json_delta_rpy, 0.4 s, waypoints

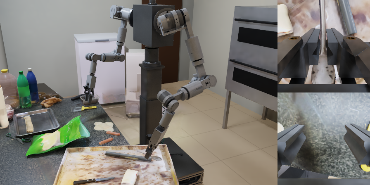R 488 -227 126, 25 15 -96, 17 -98 -10, 56. L 344 590 90, 23 -31 -93, -80 -60 0, 8. Base. Camera 864 1676 890, -37 -86 -34, -92 39 0

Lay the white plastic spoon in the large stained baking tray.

{"right": {"position": {"x": -27.9, "y": -138.1, "z": -41.0}, "rotation": {"roll": -6.4, "pitch": 0.9, "yaw": -21.1}, "grip": 0.78}, "left": {"position": {"x": -0.3, "y": 0.2, "z": -0.2}, "rotation": {"roll": 0.1, "pitch": 0.1, "yaw": 0.0}, "grip": 0.00}, "base": {"forward": 0.0, "left": 0.0, "turn_left": -0.2}}
